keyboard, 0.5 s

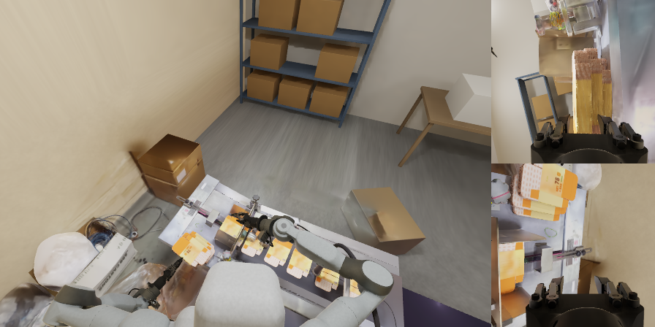R -40 1017 605, -71 51 49, -52 -84 13, 50. L -339 1243 470, 55 12 83, -27 96 4, 45. Camera 1362, 1 71 70, 100 -1 0

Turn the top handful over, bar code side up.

R> x1 L> d7 f2 w12 x45
